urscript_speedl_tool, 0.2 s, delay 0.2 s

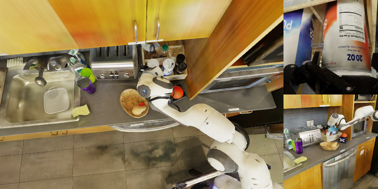R 68 935 481, 19 65 73, -97 1 24, 87. Camera 1095, -1 96 29, 100 1 0

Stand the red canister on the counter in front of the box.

speedl(in_tool([-0.002, -0.003, 0.000, -0.01, 0.00, 0.01]), a=5)
rq_move(128)
